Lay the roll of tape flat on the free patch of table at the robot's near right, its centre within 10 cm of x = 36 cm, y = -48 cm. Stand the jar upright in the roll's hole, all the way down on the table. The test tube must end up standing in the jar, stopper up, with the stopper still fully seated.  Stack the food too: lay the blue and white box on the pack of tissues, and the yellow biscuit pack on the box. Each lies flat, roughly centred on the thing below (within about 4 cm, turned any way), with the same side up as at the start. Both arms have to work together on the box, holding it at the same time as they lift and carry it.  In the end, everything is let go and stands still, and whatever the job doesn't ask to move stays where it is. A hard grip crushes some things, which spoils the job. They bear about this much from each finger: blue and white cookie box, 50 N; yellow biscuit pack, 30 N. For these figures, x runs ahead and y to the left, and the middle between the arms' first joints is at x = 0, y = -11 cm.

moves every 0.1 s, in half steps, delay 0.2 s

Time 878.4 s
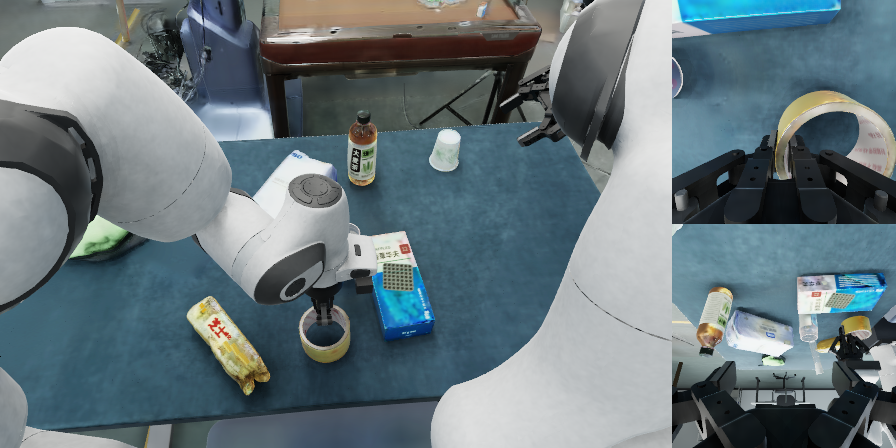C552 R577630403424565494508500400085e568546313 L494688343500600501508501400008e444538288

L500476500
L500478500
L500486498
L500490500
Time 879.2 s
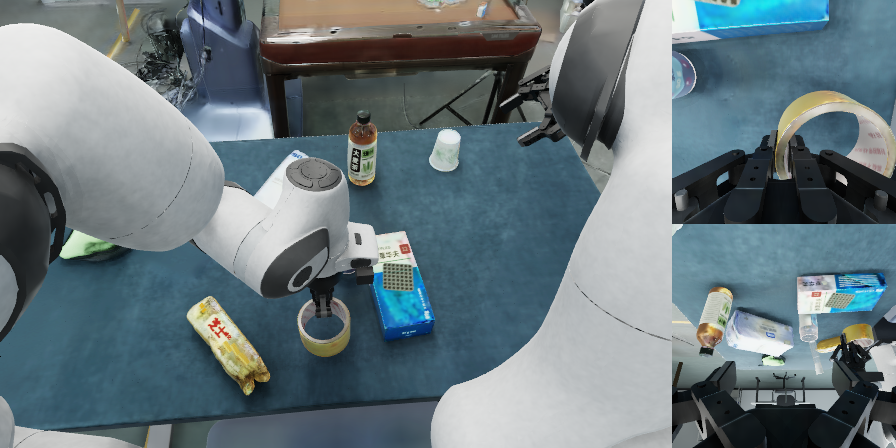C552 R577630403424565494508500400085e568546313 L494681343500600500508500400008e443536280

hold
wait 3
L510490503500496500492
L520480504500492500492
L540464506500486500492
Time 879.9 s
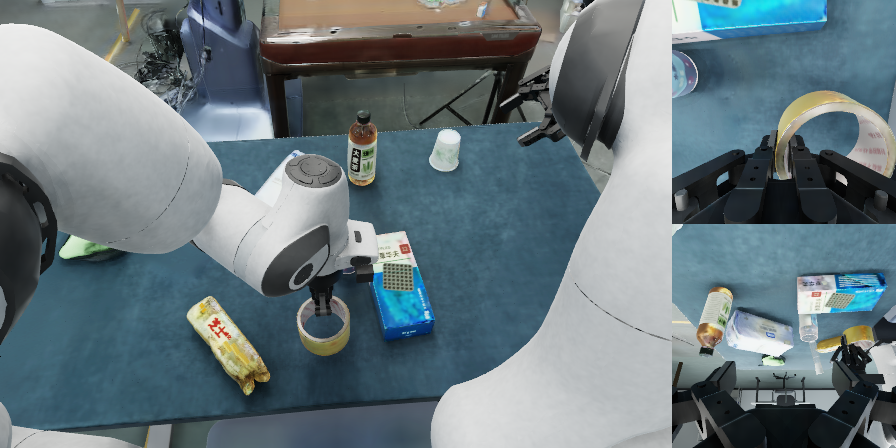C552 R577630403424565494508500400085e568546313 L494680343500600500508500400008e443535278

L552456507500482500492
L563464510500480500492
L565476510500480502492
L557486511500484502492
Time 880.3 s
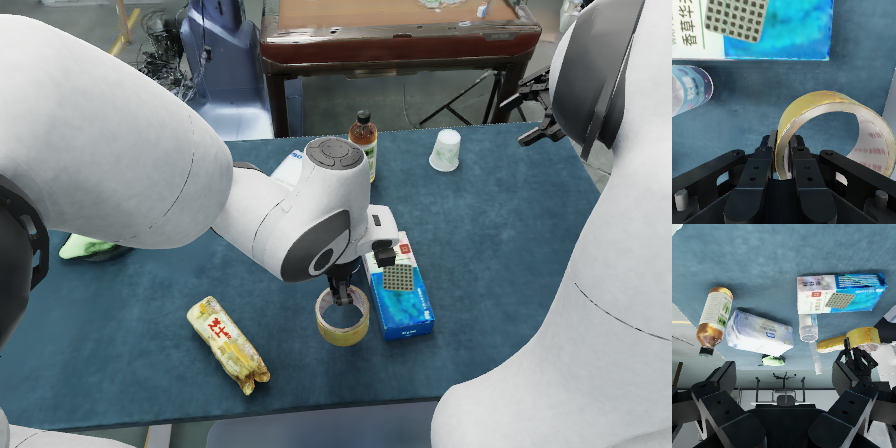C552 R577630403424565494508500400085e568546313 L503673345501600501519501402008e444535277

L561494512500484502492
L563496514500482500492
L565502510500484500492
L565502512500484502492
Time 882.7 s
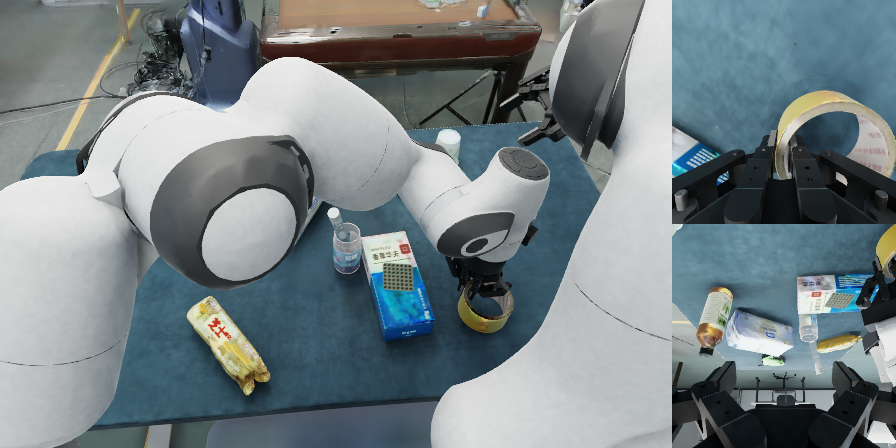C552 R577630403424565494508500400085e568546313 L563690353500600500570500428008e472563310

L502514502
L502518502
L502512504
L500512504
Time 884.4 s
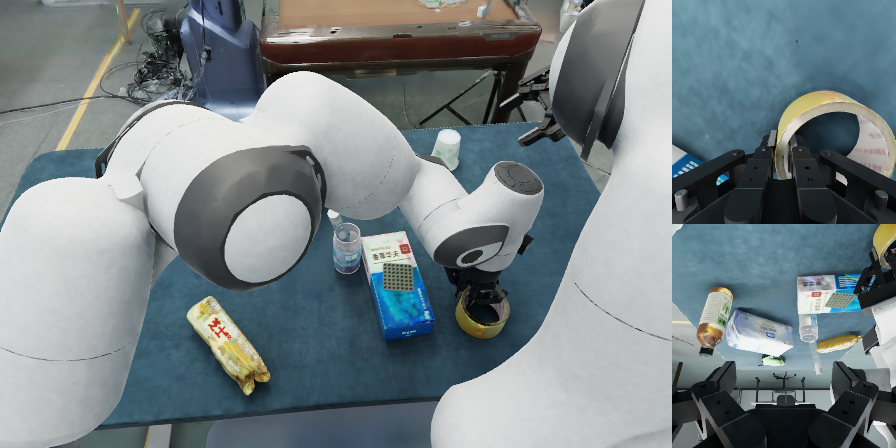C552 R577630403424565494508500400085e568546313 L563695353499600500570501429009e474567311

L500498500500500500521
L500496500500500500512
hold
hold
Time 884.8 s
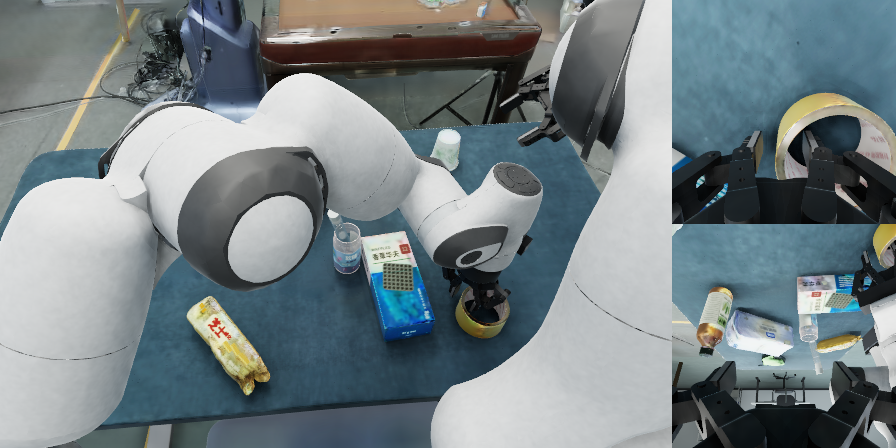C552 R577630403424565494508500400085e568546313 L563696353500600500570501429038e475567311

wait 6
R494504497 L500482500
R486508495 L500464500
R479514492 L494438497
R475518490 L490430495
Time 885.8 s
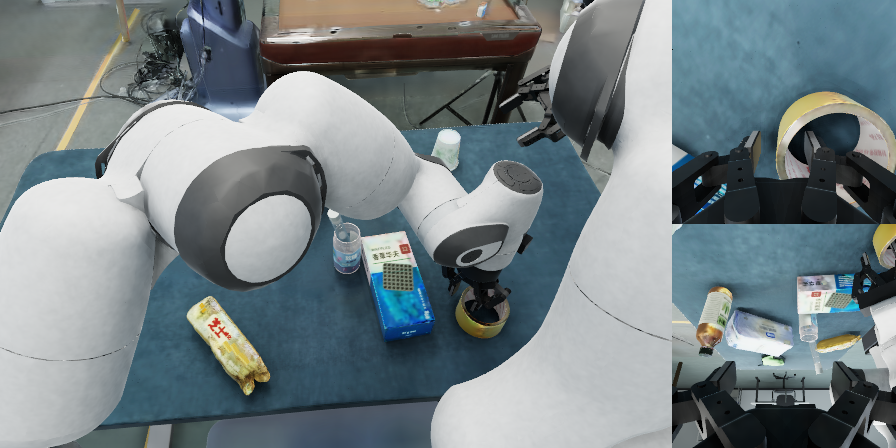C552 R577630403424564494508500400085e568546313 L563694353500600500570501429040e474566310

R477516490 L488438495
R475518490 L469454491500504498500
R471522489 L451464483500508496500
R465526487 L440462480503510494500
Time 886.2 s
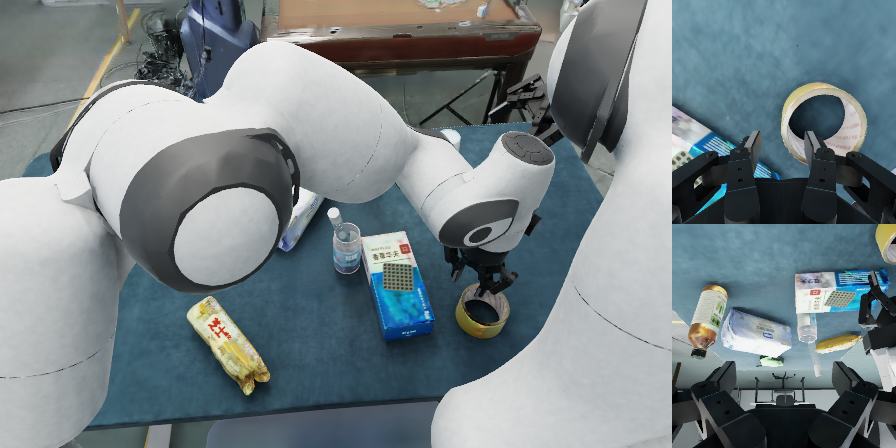C552 R572633401424564494508500400085e566544311 L561680353500600501570501429040e469558306

R465526485 L442458480503510494500
R465522487 L444464479500508496500
R465522487 L440470480500508496500
R477514492 L465482491500506496500
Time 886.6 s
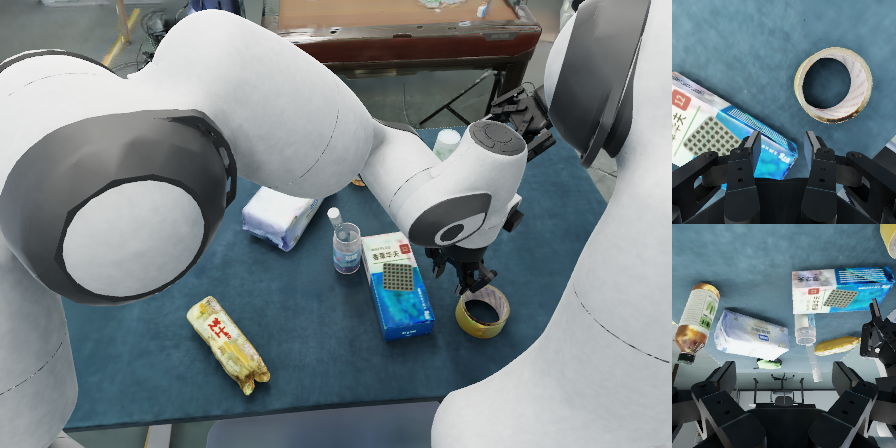C552 R566638398424565493508500400085e565543308 L550672349502600502565500424040e460548299

R479516492 L463482490502506496500
R475518490 L455480488500508496500
R461526486 L431472485502508496500
R473518491 L457480492
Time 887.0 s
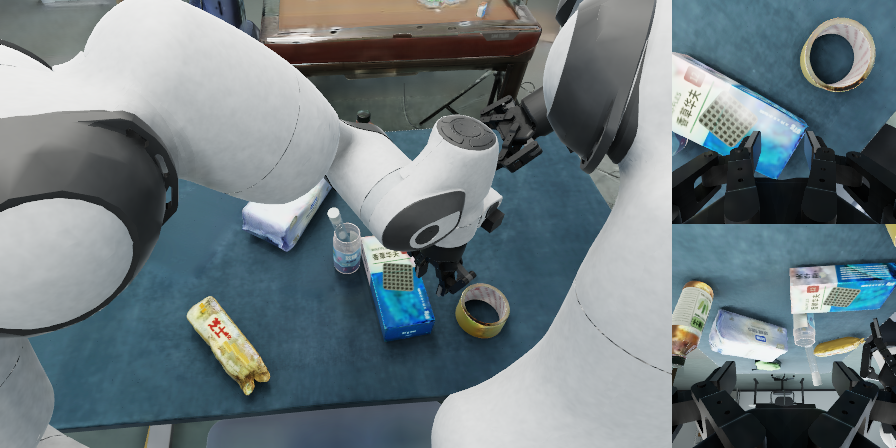C552 R561641396424565494508500400085e563541306 L540668347504600502561499421040e454542291

R478512494 L465488493502506498500
R477514490 L456492496500508496500
R463526484 L426482499501508494500
R475520492 L454484498502506496500
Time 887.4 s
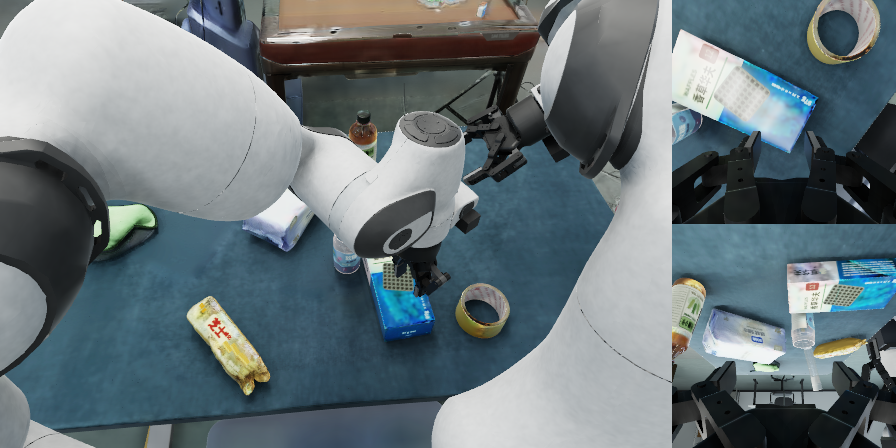C552 R555645394424565494508500400085e562541305 L530664345506600503557499418040e449538282

R478514494 L464492497502506496500
R477514490 L456498502500508496500
R463526484 L423494507500508496500
R475520492 L453492504502506498500
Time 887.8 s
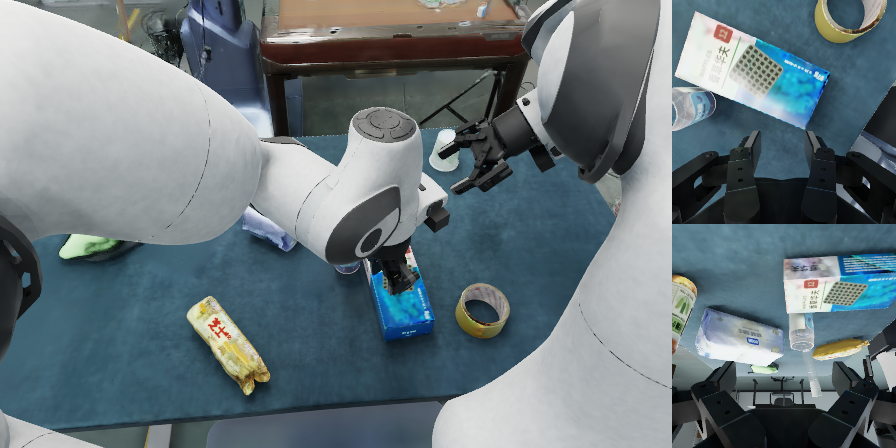C552 R550648392424565494508500400085e561540304 L519662345509600504553498415040e445535273

R478514494 L466496503502506496500
R477514490 L455502508502508496500
R463524484 L422500515502508496500
R475518492 L453498508
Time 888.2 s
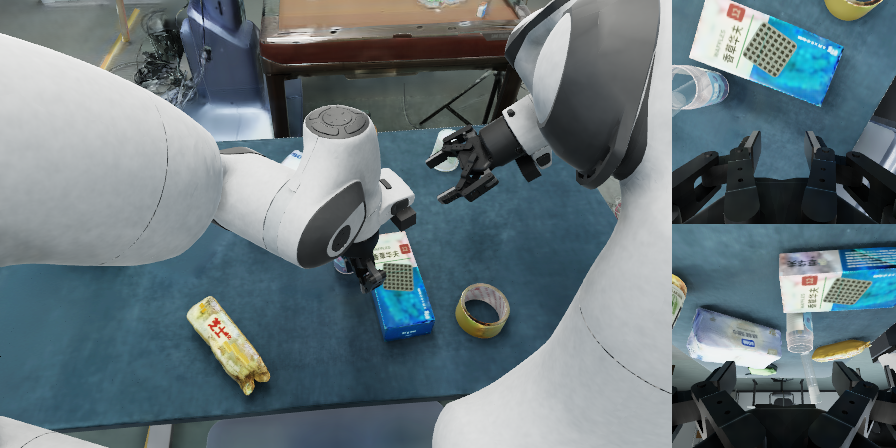C552 R545652390424565494508500400085e560540303 L510661345510599504549498413040e442534267

R478514494 L467496507500506496500
R477516490 L456500514500508496500
R463526484 L427500523502510496500
R475518492 L454500514502506498500
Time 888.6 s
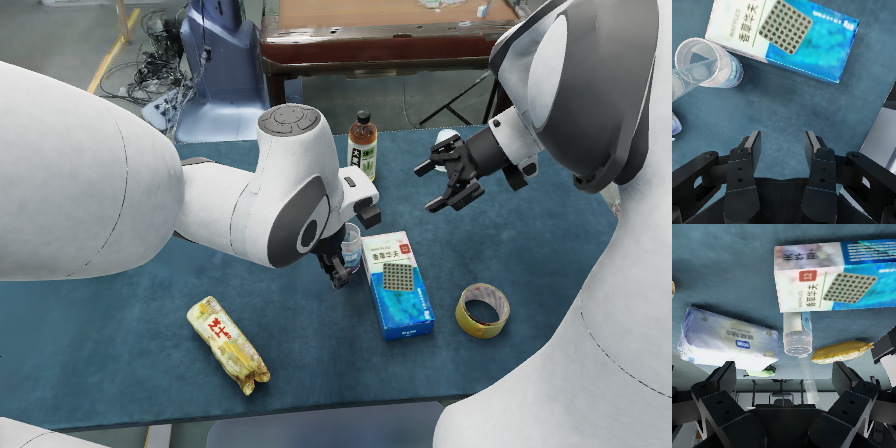C552 R539656387424565494508500400085e559539302 L497661348513599504544498410040e439533262

R478514494 L467498513502506496500
R477516490 L456498520502508496500
R463526484 L429500531502508496500
R475518492 L456500518
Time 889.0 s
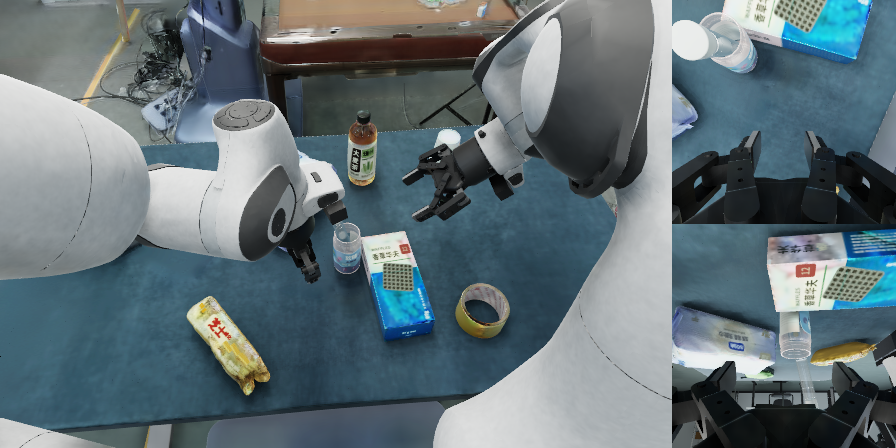C552 R533659385424565494508500400085e557539302 L486661351515599505540499408040e437533261

R480514494 L470498519500506498500
R479516492 L461498526500508496500
R467526485 L434500540500508496500
R477518492 L460502524500506498500
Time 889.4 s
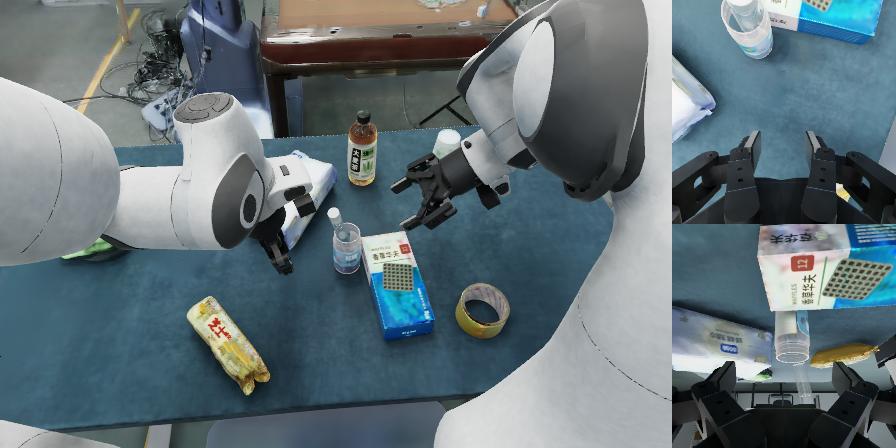C552 R529662383424565494508500400085e556539303 L478661355516599506536499407040e435533261

R486512497 L478500520500506498500
R492508497 L478498522500506498500
R486512495 L459500528500506496500
R486514495 L468502523
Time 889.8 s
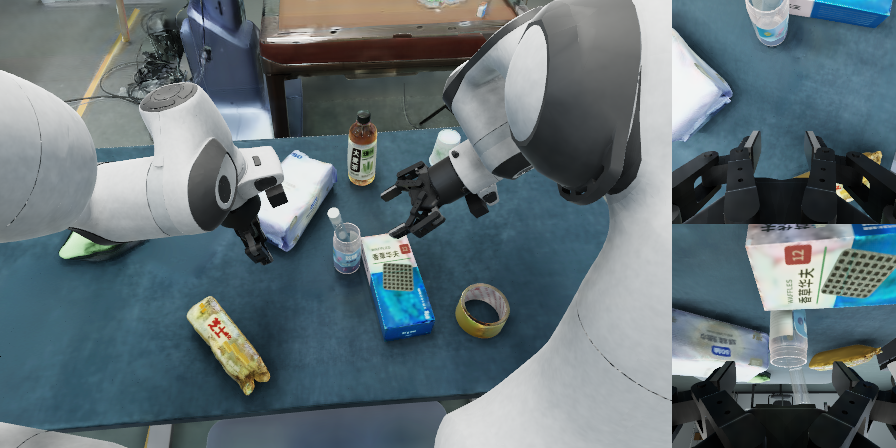C552 R523666381424565494508500400085e555539303 L467661361519598505531499405040e434533264

R490510499 L484502517
R494506499 L491500511500502500500
R496506500 L489500511
R494508497 L487500511500504500500
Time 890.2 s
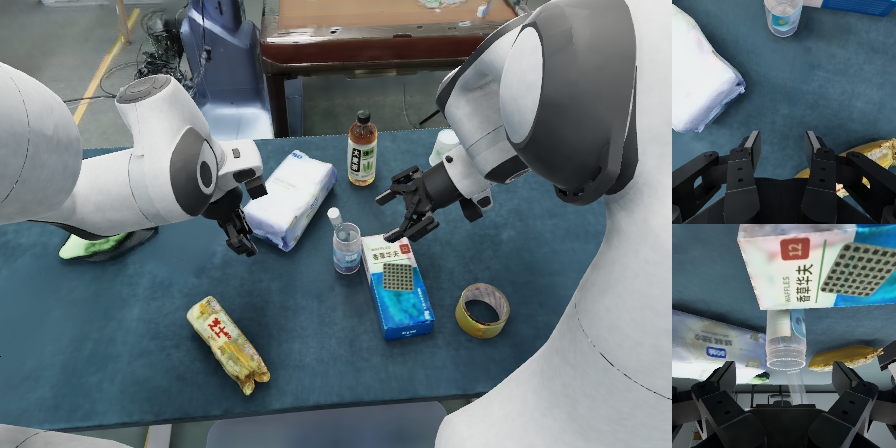C552 R521667380424565494508500400085e554540303 L461661365521598505529499404040e433533266

R494508497 L487500511
R494508497 L487502511
R494506499 L489502511500502500500
R494506499 L489502511
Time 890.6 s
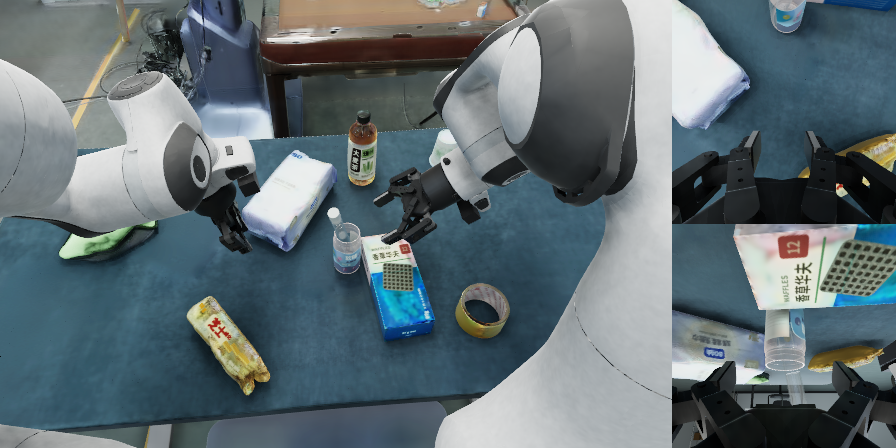C552 R520668379424565494508500400085e554540303 L459661366521598505527499404040e433533267

R496506500 L493500509
R500506500 L498500504
R502504500
hold
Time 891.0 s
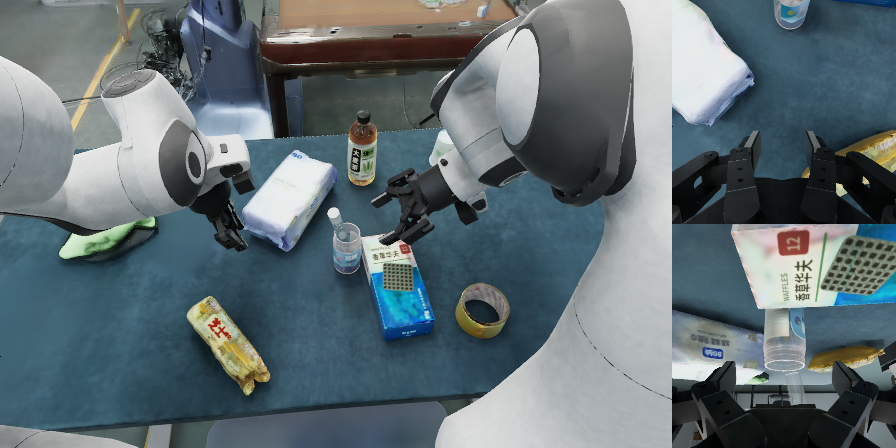C552 R519668379424565494508500400085e554540303 L457661368521598505527499404040e433533268

hold
hold
hold
hold
hold
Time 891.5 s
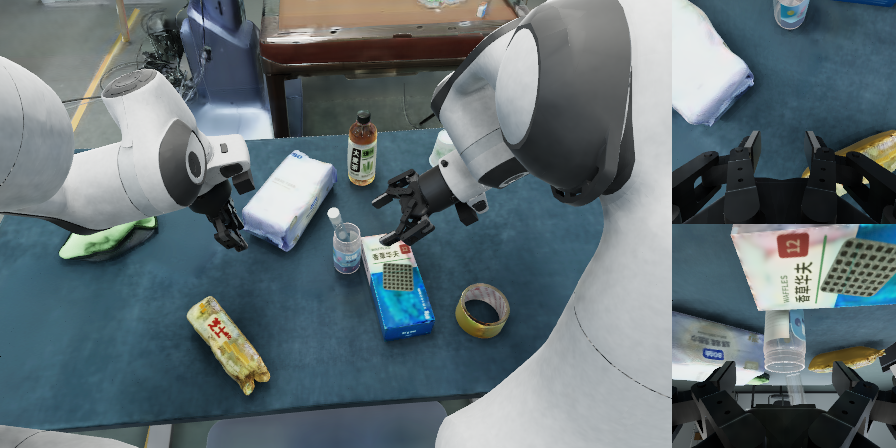C552 R519669379424565494508500400085e554540304 L457661368521598505527499404040e433533269

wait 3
R488510499
R478518498
R462532494
R456536496
R456536496
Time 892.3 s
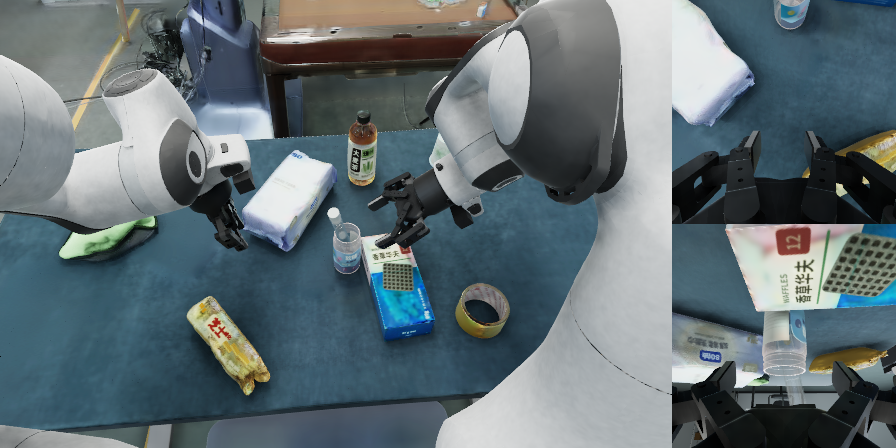C552 R517671379424565494508500400085e552541305 L457661368521598505527499404040e433533269

R458534498
R468526501
R474520502
R482514502
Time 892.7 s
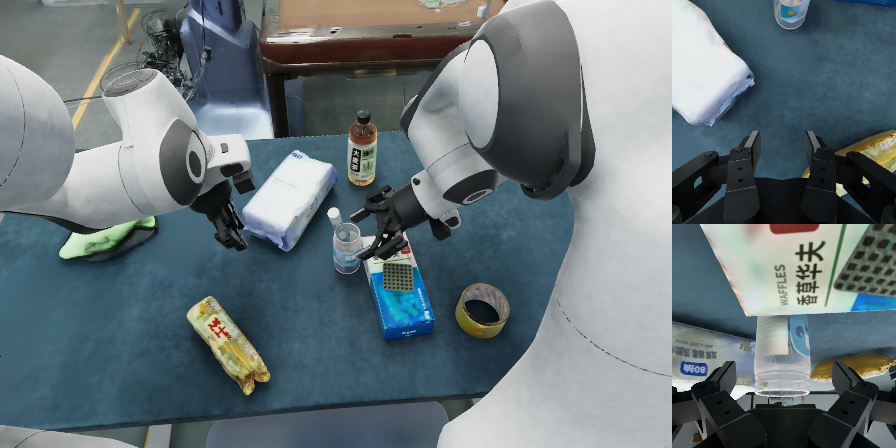C552 R509678378424565494508500400085e549543309 L457661368521598505527499404040e433533269

R486510503
R492506501500500500460
R498502502500500500460
R500498502500500502460
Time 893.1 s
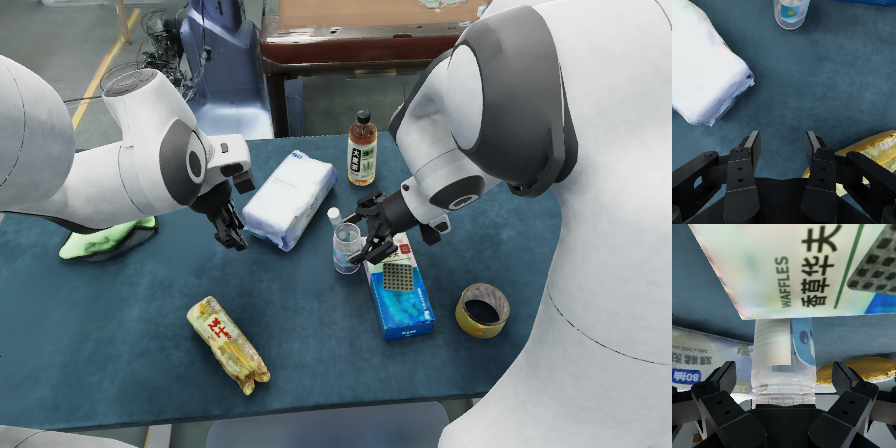C552 R504682378424565494508500400083e547544312 L457661368521598505527499404040e433533269

R500498502500500502460
R500498502500498502460
R500500500500498500460
R500500500500500500460
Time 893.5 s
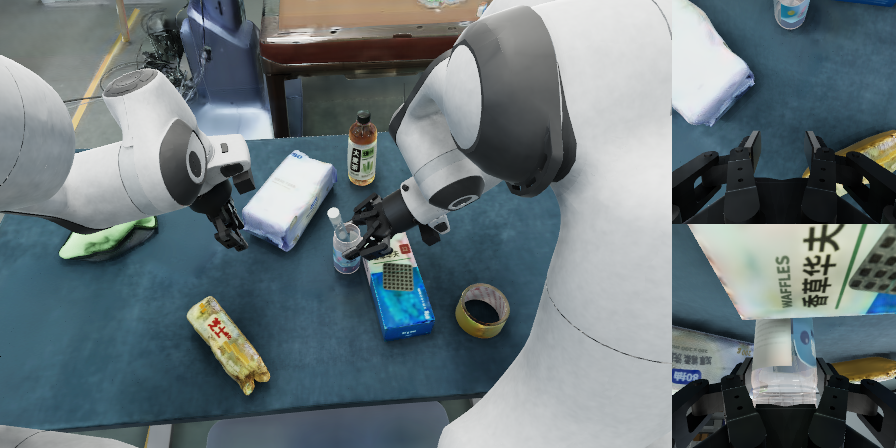C552 R504681378424564494508500400053e547545312 L457661368521598505527499404040e433533269

R500500500500500500460
hold
hold
hold
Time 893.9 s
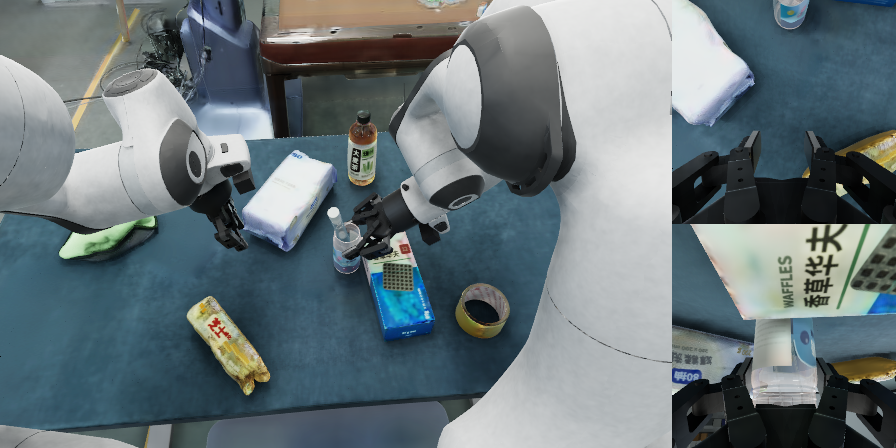C552 R504681378424564494508500400053e547545312 L457661368521598505527499404040e433533269

hold
R500490500
R500478500
R500458500
R500442498
R500438496
R500442496
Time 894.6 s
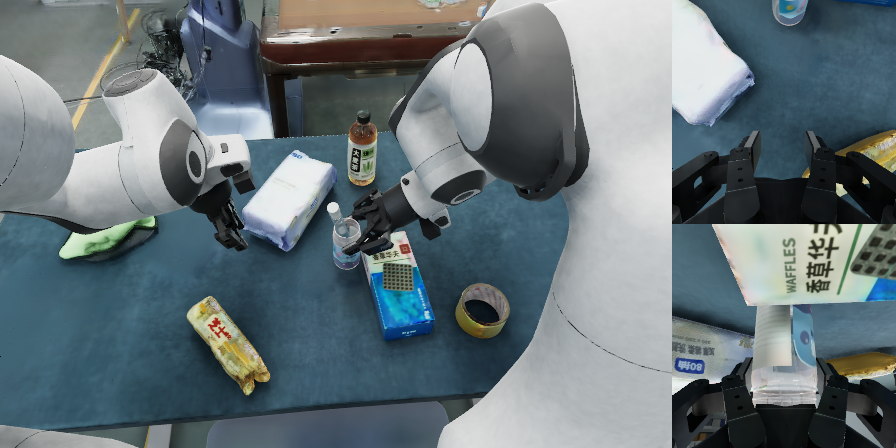C552 R504677378424565494509501400053e548543309 L457661368521598505527499404040e433533269

R500456496
R500466496
R502482498
R500492498
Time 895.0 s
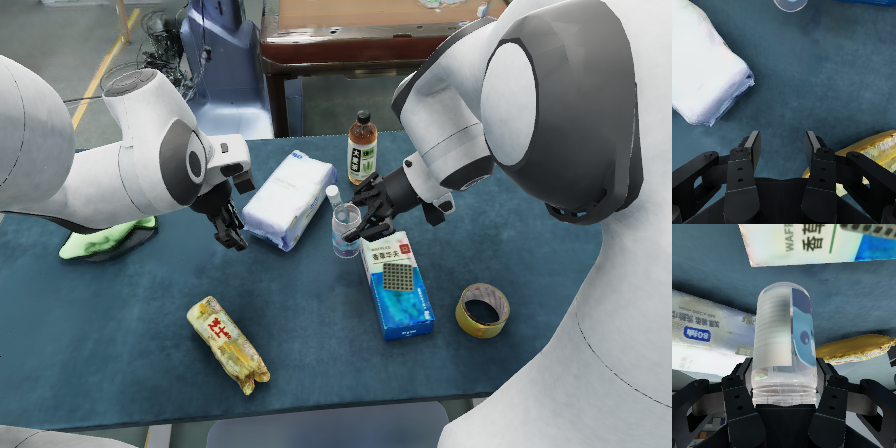C552 R504667378424565494508501400053e550539301 L457661368521598505527499404040e433533269

hold
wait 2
R500496500
hold
hold
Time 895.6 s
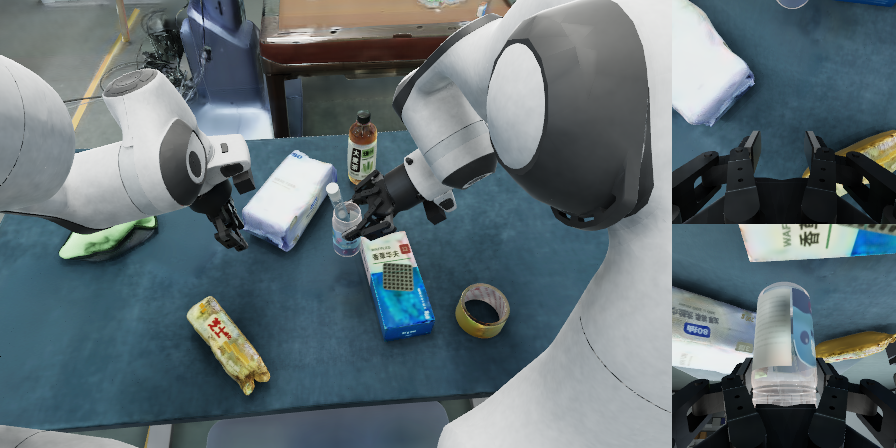C552 R504666378424564494509500400053e551538300 L457661368521598505527499404040e433533269

hold
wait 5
R511494495
R521490488
R542478478
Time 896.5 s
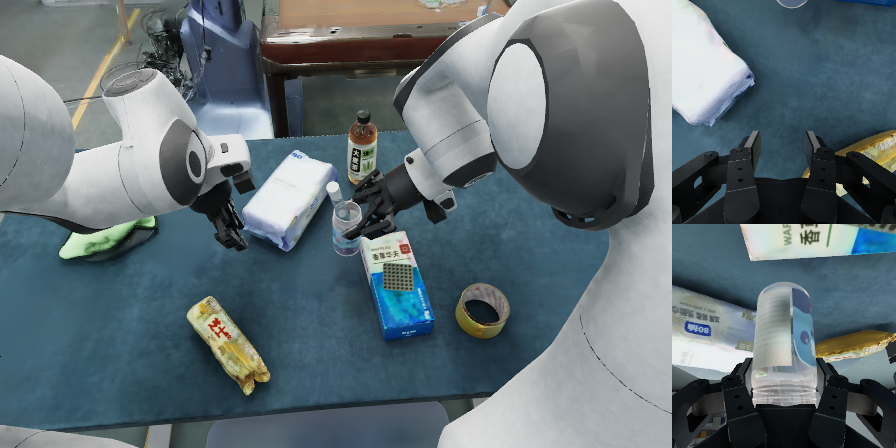C552 R504665378424564494508500400053e551538299 L457661368521598505527499404040e433533269

R555472471
R563472468
R561476470
R555482471
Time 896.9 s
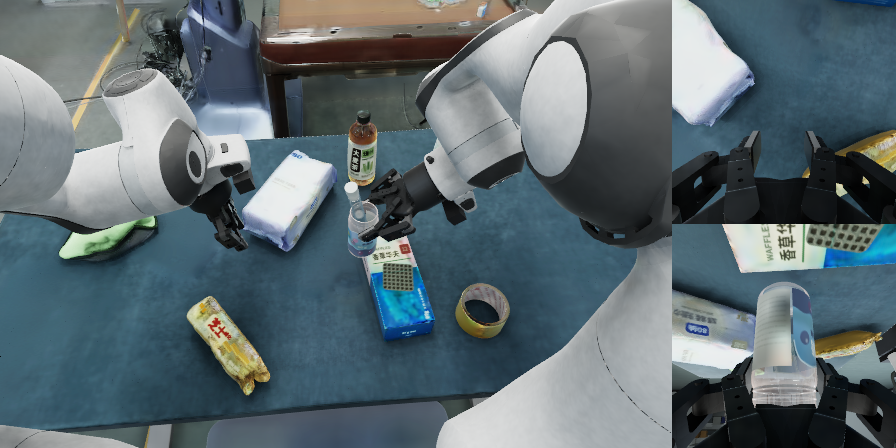C552 R513661373424564494508501400053e554536293 L457661368521598505527499404040e433533269

R557484471
R561486470
R561490470
R561494470
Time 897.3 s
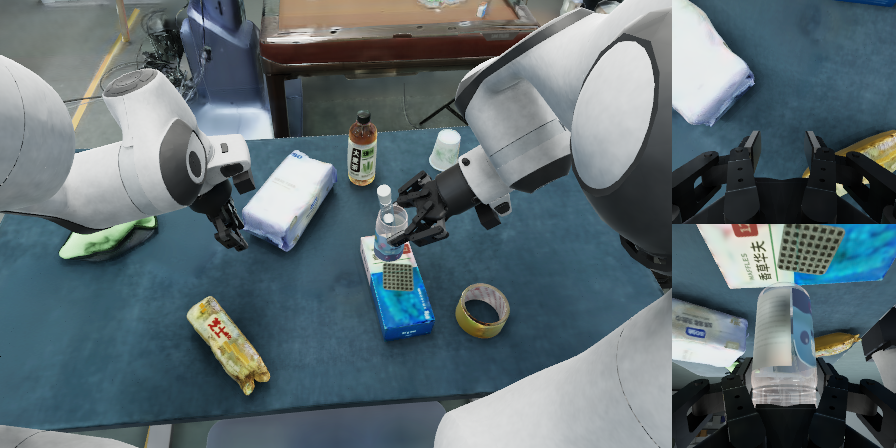C552 R525657367424564494508500400053e558534286 L457661368521598505527499404040e433533269

R561498468
R561500470
R561502470
R561506470
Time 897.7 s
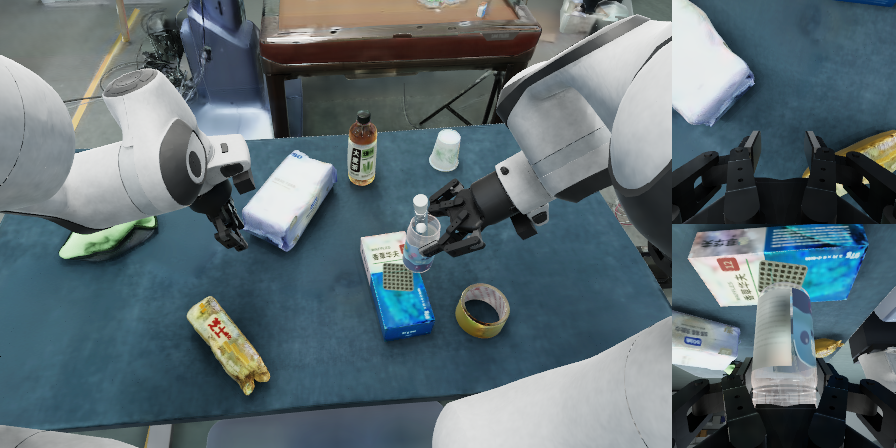C552 R538656361424564494508500400053e561534281 L457661368521598505527499404040e433533269

R561508470
R561512470
R559516471
R555518475
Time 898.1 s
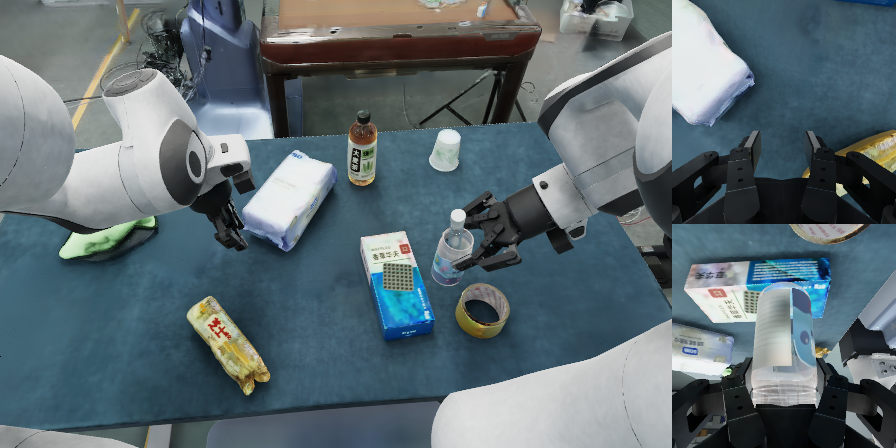C552 R551657355424564494508500400053e564534279 L457661368521598505527499404040e433533269

R533512487
R527508491
R525510490
R531512487
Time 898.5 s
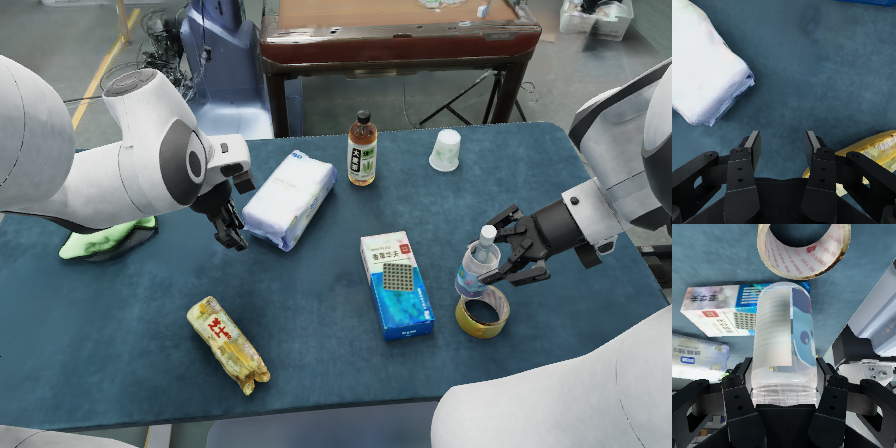C552 R560660350424564494508500400053e565534281 L457661368521598505527499404040e433533269

R525510490
R517506494
R510504497
R512504497
